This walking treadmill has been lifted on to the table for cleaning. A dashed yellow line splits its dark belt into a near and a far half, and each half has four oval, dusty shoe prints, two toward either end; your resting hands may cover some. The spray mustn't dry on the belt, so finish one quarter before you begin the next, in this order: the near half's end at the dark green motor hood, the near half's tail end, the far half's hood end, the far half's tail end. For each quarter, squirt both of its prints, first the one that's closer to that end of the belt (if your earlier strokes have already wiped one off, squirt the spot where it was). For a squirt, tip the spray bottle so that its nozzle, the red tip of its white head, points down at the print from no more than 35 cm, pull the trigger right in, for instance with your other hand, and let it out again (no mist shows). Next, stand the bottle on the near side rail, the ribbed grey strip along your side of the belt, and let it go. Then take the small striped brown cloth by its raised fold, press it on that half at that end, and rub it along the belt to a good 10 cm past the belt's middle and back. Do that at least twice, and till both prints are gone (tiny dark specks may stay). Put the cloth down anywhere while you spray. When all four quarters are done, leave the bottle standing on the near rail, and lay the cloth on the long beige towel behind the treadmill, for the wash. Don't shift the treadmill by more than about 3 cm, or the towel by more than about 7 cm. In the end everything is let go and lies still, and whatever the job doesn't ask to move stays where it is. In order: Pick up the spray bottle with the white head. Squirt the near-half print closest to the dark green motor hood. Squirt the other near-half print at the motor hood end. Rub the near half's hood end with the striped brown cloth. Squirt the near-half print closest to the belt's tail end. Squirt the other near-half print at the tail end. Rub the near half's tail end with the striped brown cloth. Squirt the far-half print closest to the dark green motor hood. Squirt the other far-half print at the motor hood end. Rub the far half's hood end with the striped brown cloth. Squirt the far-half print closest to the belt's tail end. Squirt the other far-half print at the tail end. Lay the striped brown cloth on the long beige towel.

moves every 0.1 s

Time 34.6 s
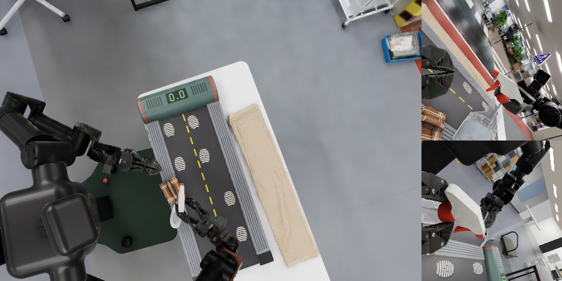C584 R467807225425523561564549559030e467736141 L451813255594517471467541415000e315777309

R491491525483499506490
R489489525482499506490
R487487523483499506490e500480525 L504498499
R486486523484499506490e499483525 L506498497
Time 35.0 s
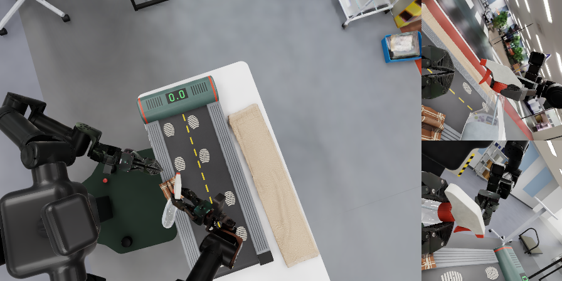C584 R463804234422530555558567546030e468728151 L452813255594517472467541415000e315777309

R489486519489499505490 L513498492
R492489513493499502490 L519497489
R497494506496500501490 L514495492e508519492
R499497503 L512495493e506516491
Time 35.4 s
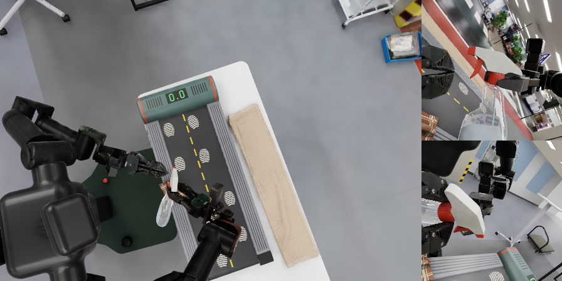C584 R459800239420533550554575537030e468724158 L458813252594517472467541415000e319785307

R500498501 L512499494
R500498501e501504495 L512497493
R499498501e501505494 L509498494
R500498502 L507498495
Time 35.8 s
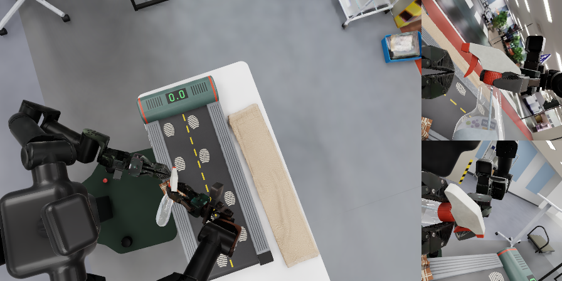C584 R459800240420532550554576537030e468725157 L462812250594517472467541415000e322790304

L505499497
L505499497
L506500496
L506499496
